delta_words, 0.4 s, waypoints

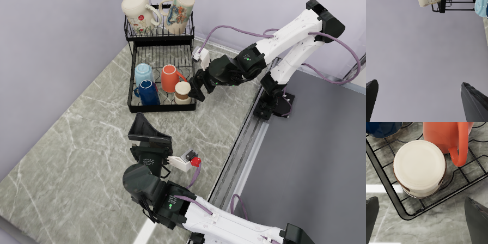R 40 710 581, -77 50 41, 46 -1 89, 86. L -105 538 303, 12 3 99, 1 100 -3, 86. Camera 862, -1 86 51, 100 1 0

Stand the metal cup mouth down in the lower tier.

done
